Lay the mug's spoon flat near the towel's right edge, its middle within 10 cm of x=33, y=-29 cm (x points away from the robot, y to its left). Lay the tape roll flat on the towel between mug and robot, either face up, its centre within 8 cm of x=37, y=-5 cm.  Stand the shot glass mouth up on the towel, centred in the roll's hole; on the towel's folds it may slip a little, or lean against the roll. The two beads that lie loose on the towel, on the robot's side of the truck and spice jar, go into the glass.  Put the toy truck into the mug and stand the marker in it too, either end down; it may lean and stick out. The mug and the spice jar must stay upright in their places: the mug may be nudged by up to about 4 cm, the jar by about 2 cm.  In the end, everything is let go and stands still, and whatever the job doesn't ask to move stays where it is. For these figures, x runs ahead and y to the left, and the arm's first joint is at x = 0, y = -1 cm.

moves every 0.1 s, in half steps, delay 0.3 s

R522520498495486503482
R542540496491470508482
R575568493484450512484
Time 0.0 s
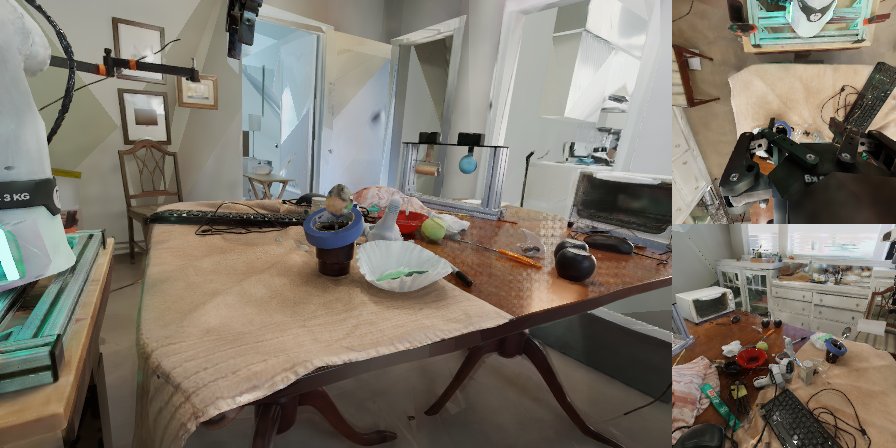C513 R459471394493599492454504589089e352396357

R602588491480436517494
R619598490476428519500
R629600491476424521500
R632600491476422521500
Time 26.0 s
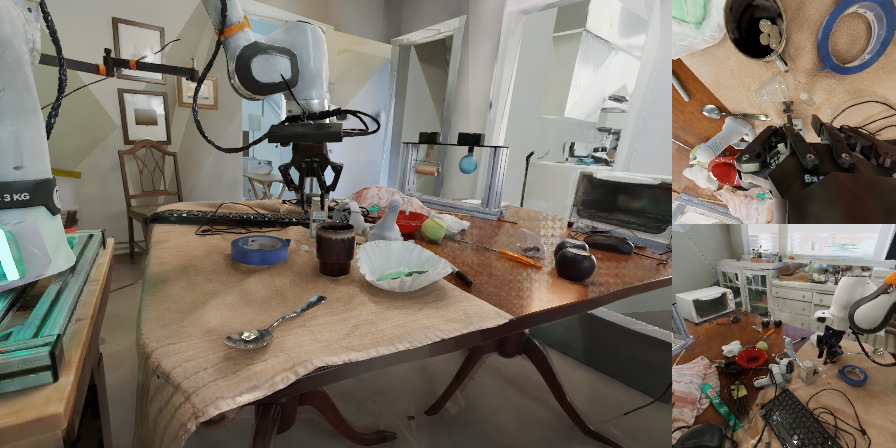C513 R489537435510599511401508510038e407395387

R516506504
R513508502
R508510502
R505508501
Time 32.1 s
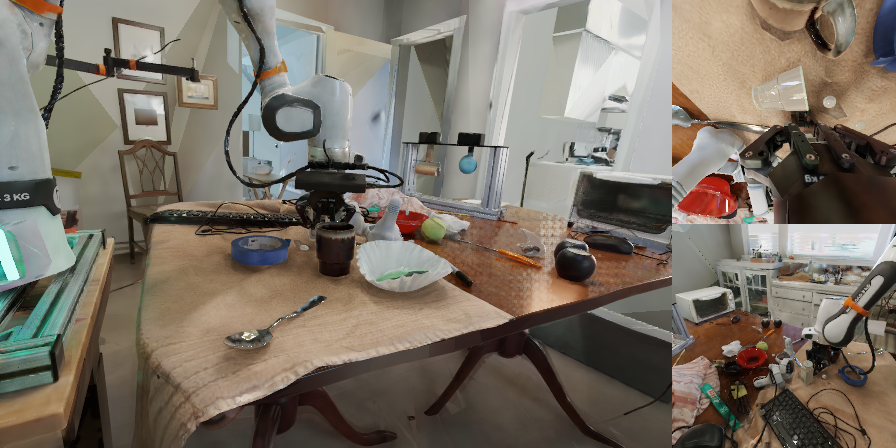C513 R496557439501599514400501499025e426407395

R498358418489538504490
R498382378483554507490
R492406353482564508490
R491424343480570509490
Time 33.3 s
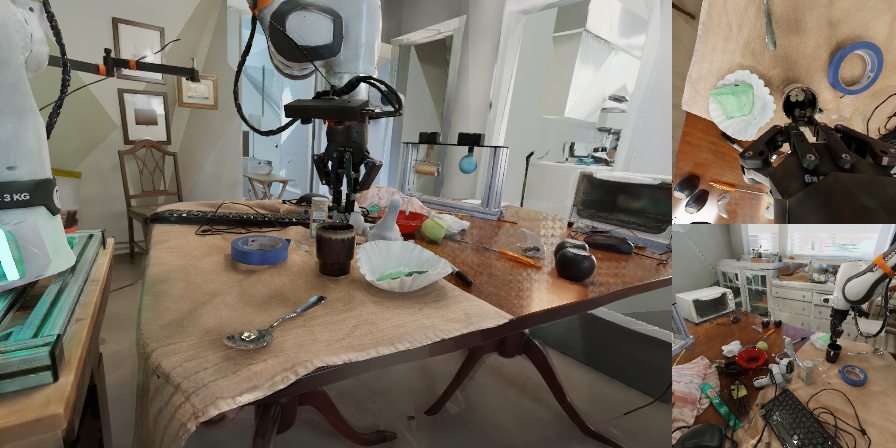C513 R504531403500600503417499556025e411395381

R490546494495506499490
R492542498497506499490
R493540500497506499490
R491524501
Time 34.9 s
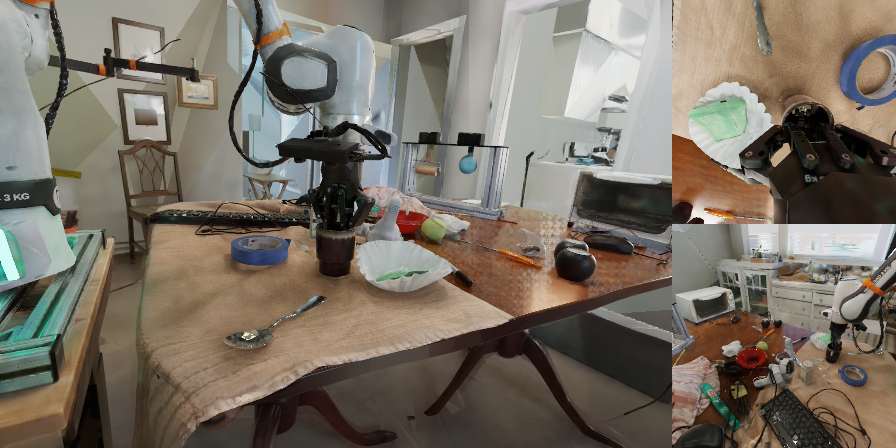C513 R502546401500600500420500560025e419400385

hold
hold
hold
hold
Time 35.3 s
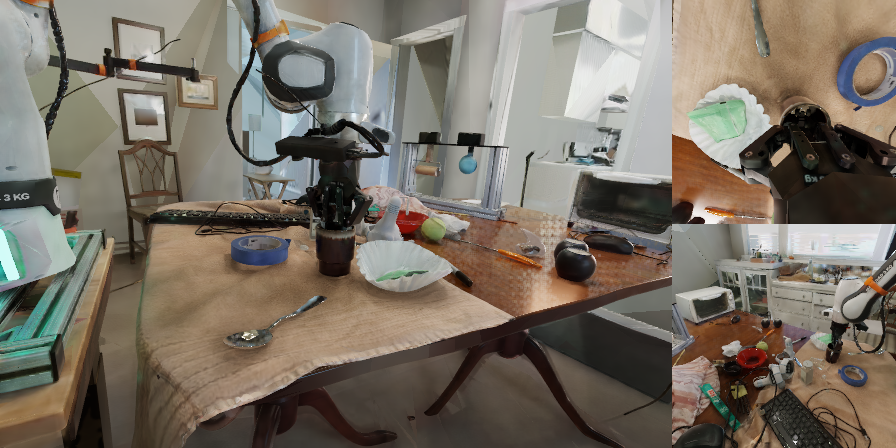C513 R501545401500600500420500560025e418399384

hold
R502500499497500499514
R502500499497500499505
R502500499497500499505
hold
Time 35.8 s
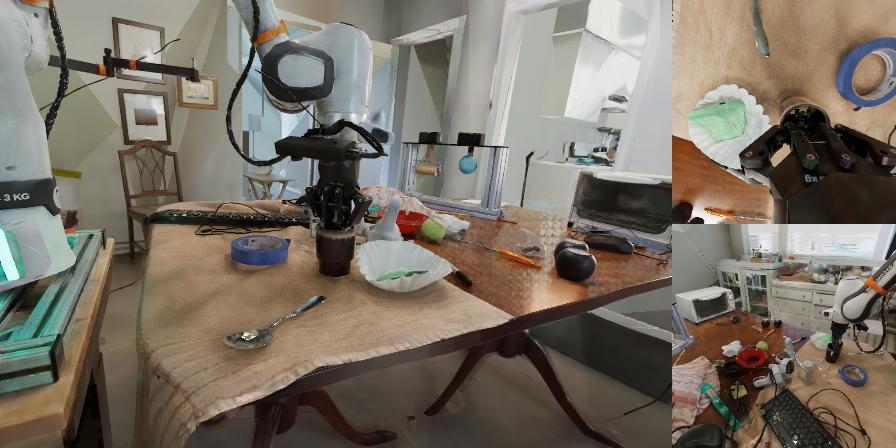C513 R501545401500600500420500560025e418399384

hold
hold
hold
hold
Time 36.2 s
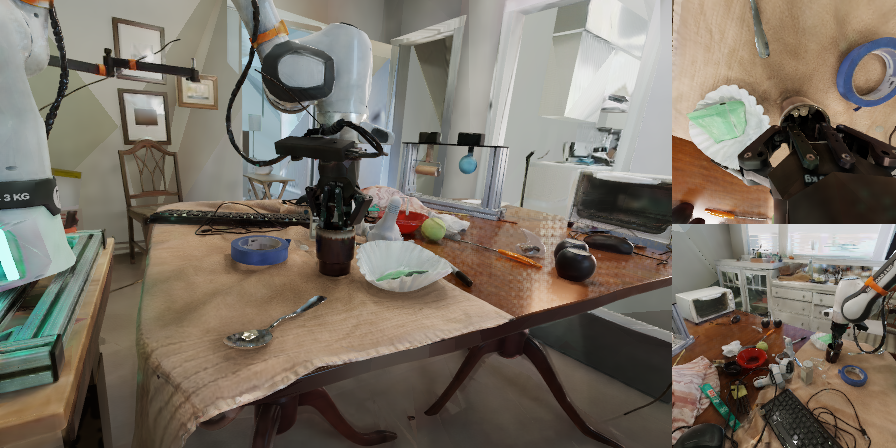C513 R501545401500600499420500560030e418399384

hold
hold
hold
hold
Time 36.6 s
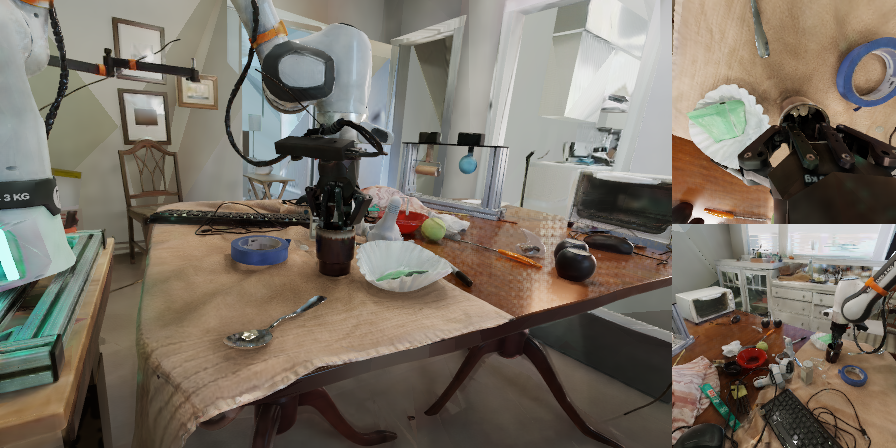C513 R501545401500600499420500560030e418399384

hold
R502474499
R503448501
R500418507
R493398511502504499500
R478424550498520485500
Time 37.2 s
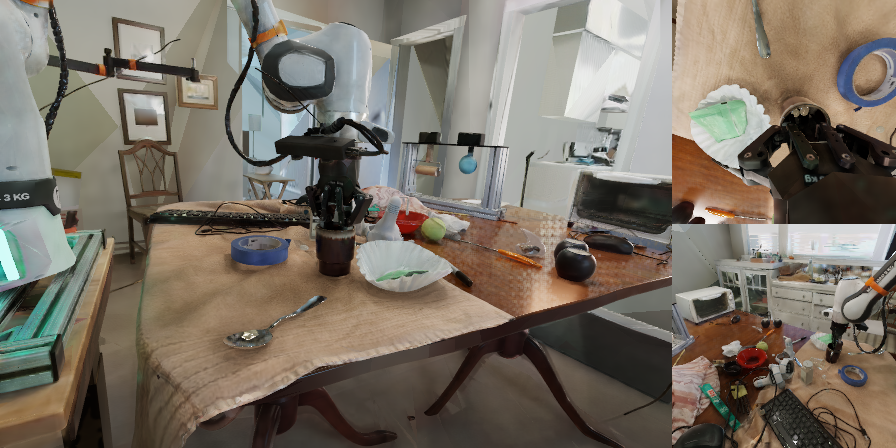C513 R502544401500600499420501560030e417399384

R466456576494532474500
R457488577493530476500
R452514580495530475500
R462518562498528478500
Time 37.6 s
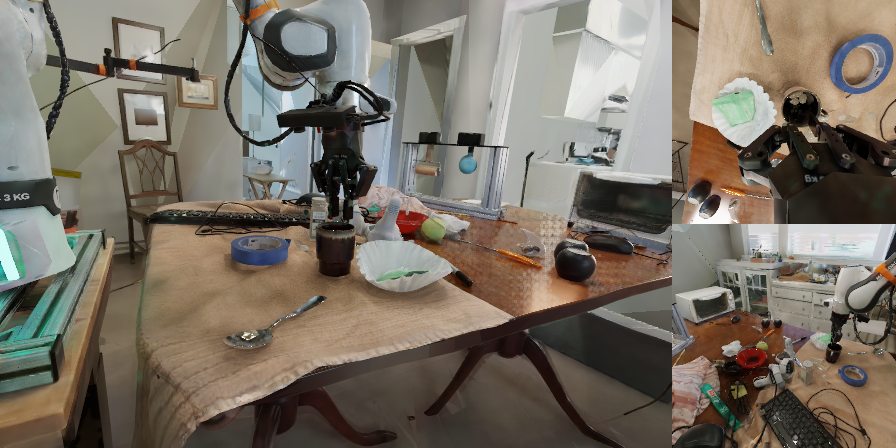C513 R503532404506600497424507564030e410395382

R468520561497530476500
R474518555498528478500
R476520558497528476500
R478524562496530474500
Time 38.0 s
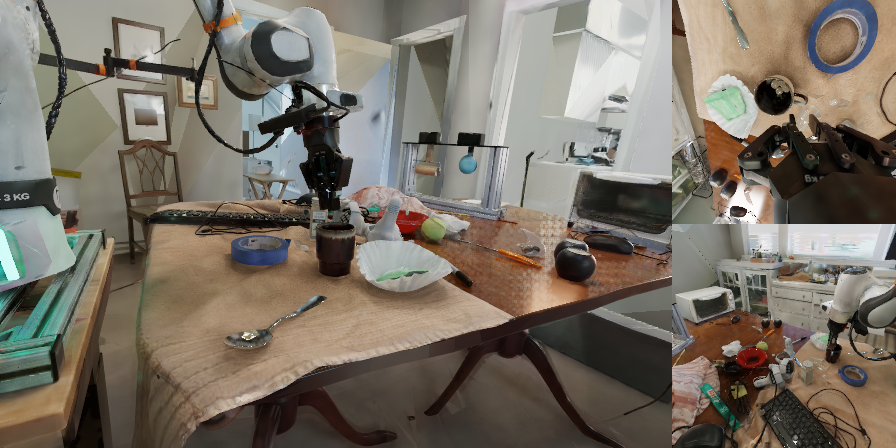C513 R498533417519598491436519574030e406394383

R486522543497522483500
R495518524498514492500
R506512503498508497500
R515506494
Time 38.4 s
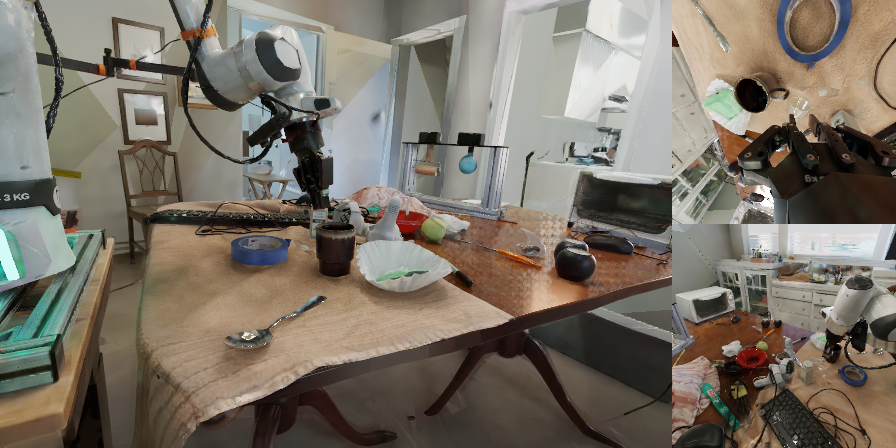C513 R493534426531594486450528582030e405394386

R514504492
R511506496
R508506498
R506506499
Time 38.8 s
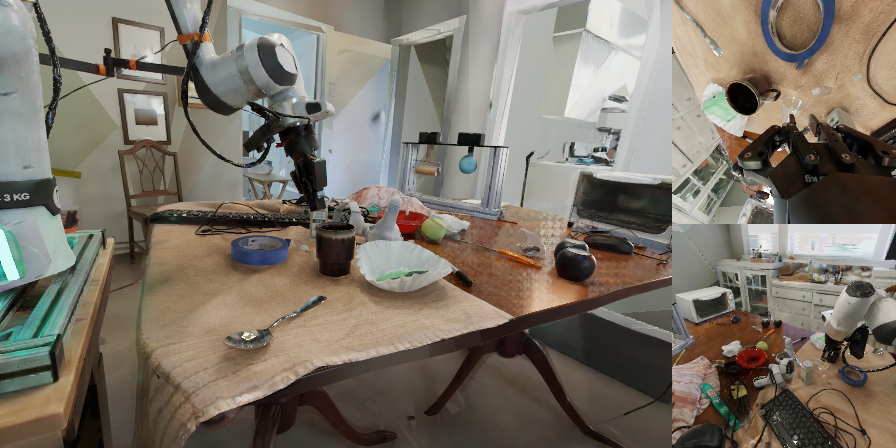C513 R492536428532593485454529584030e406395387

R503504498
hold
hold
hold
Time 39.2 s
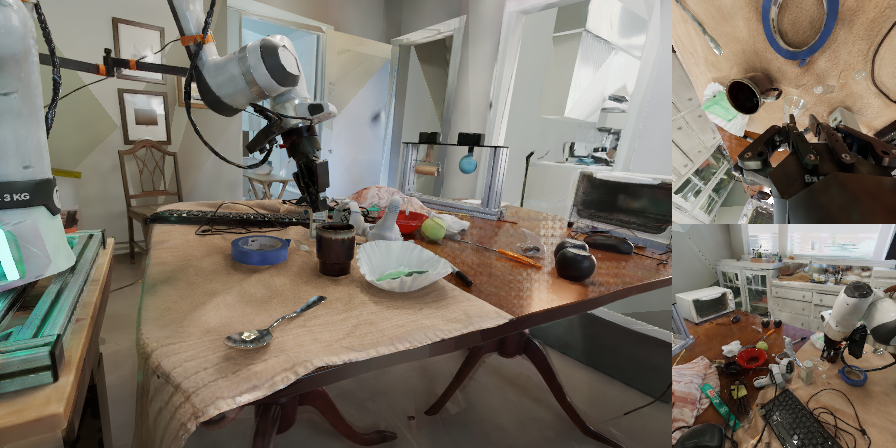C513 R493536428533593484455530584030e407395388

hold
hold
hold
hold
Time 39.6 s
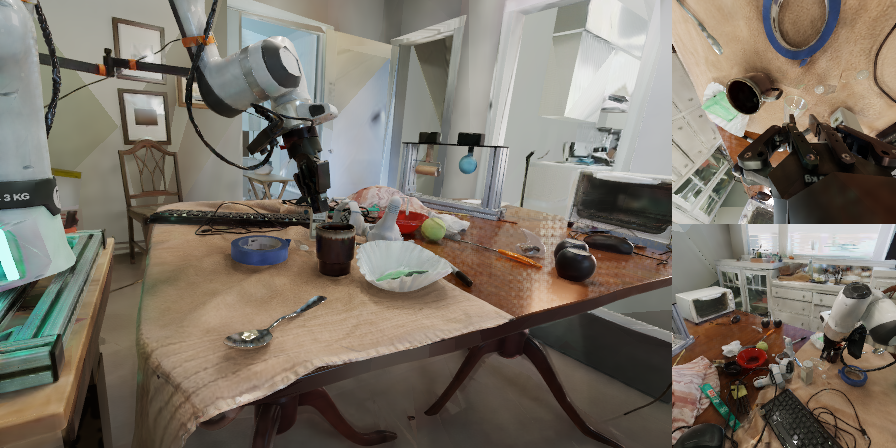C513 R494537428532593484455530584030e407395389

R498496501
R498496501
R498496501
R498498501
R498498501
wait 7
R503512498499498505540
R510522497497494511540
R516534495496492514539
R523546496496492516529
R527558495496492514520
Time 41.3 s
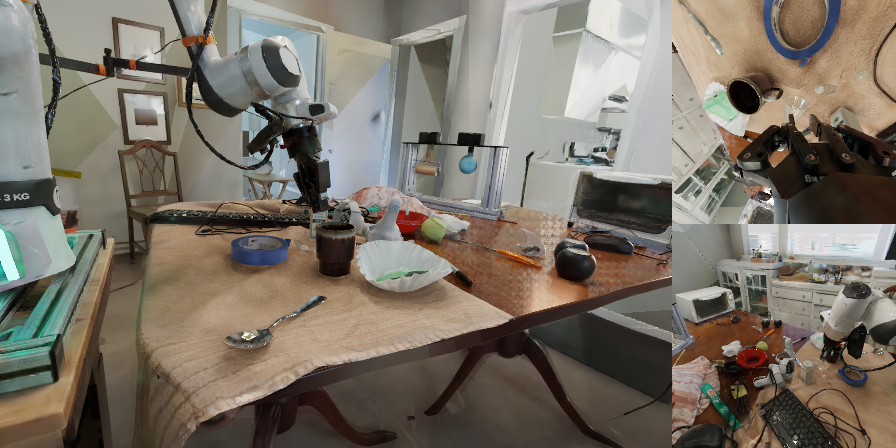C513 R494536428532593483455531584037e407395389

R528566497497494511511
R528572497498494508500
R530576499501496506500
R531578501503496505500
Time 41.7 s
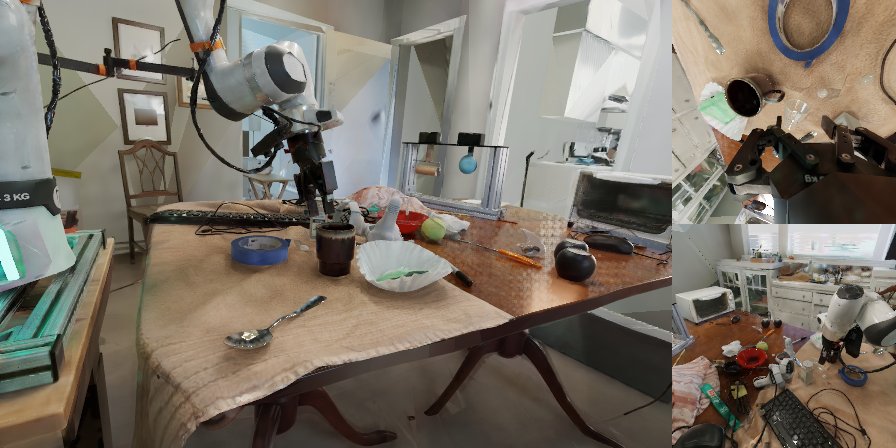C513 R495540426528594482451530582070e410397391

R531576498505496504500
R530558499505496501500
R525540499504496500500
R522524501
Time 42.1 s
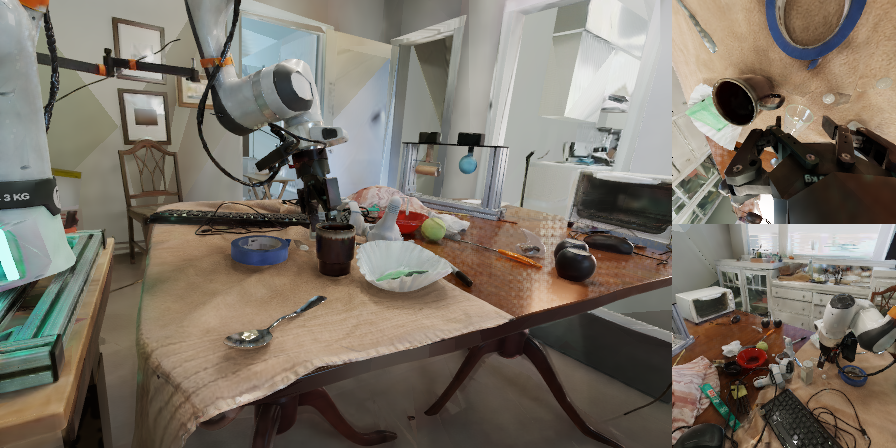C513 R497549425525595480450531581071e416401395

R518516503
R517512501
R515512502
R512514500
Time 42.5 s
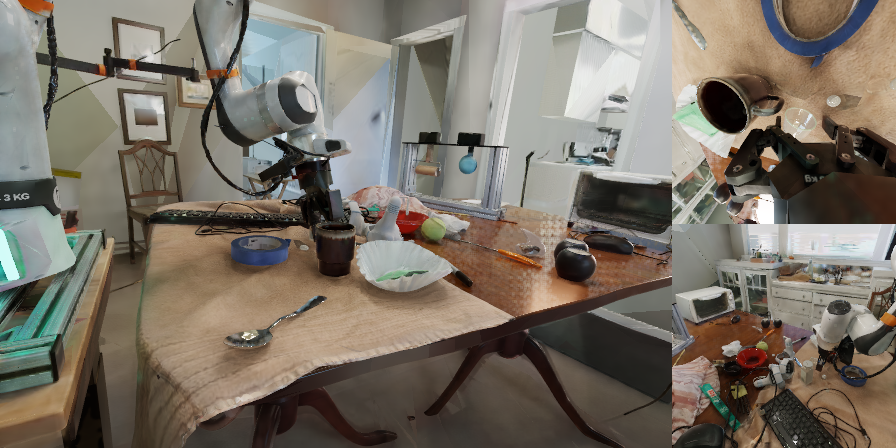C513 R498553425524595480450530581071e420404398

R509512499
R504506500
hold
hold
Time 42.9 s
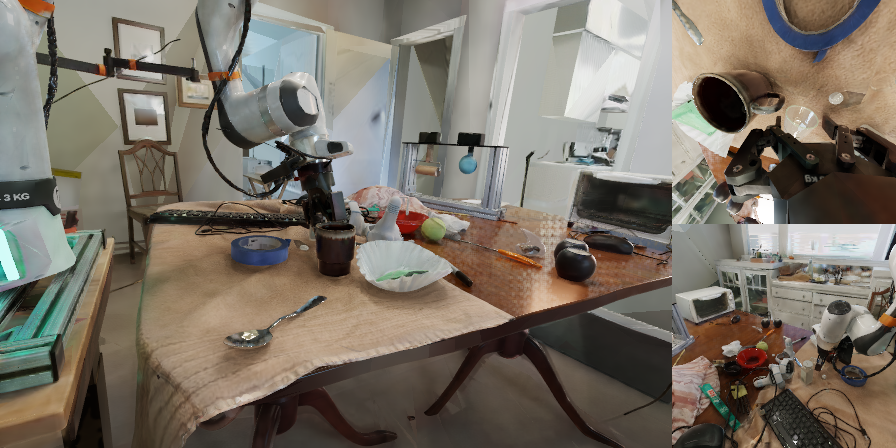C513 R499554425525595482449529581071e421405398

hold
hold
hold
hold
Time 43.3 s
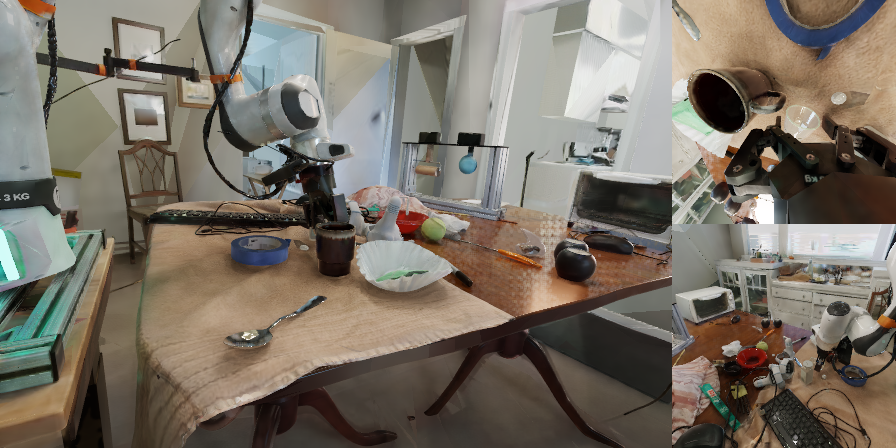C513 R500555425525595482448529581071e422405399

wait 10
R496500498
R496502498
hold
hold
hold
hold
hold
R500498500500500500460
